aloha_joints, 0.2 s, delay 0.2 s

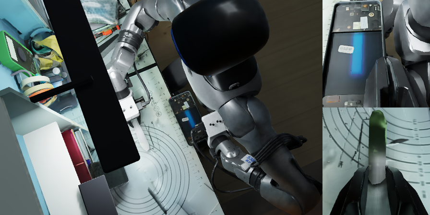R joints -35 -33 40 -12 8 32 53, 215 10 23, -3 73 -68, 100 4 0, 18. L joints 38 88 -28 -42 -5 -9 -13, 22 81 26, 0 -77 -64, -100 -1 1, 2. Camera 196 163 879, -8 -19 -98, -92 39 0
[0.661, 1.533, -0.481, -0.727, -0.084, -0.160, -0.227, 0.02, -0.606, -0.579, 0.698, -0.209, 0.140, 0.558, 0.918, 0.22]

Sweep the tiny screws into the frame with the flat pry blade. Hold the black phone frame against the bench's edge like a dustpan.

[0.719, 1.465, -0.549, -0.661, 0.071, -0.223, -0.184, 0.00, -0.603, -0.561, 0.719, -0.150, 0.122, 0.516, 0.914, 0.00]
